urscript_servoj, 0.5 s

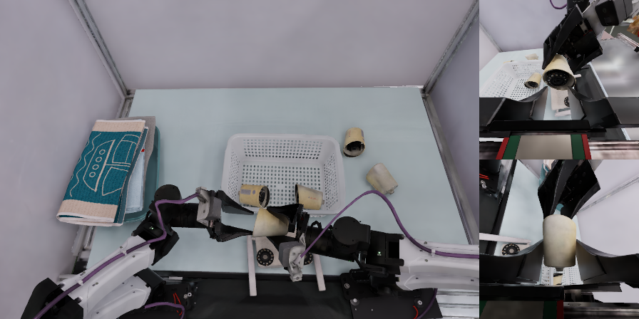R joints 73 41 20 14 2 -49, 117 -18 209, 32 94 -12, 63 -12 77, 64. L joints -37 54 20 30 60 8, 127 34 207, -10 -99 -2, -99 11 -10, 45. Camera -171 24 959, 54 3 -84, -5 -100 -6
servoj([1.2776, 0.7126, 0.3457, 0.2473, 0.0315, -0.8622]) # right
rq_move(72) # right
servoj([-0.6433, 0.9403, 0.3551, 0.5271, 1.0409, 0.1397]) # left
rq_move(127) # left

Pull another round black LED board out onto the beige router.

rq_move(191) # right
servoj([-0.6758, 0.9563, 0.3569, 0.5996, 1.0109, 0.1213]) # left
rq_move(126) # left
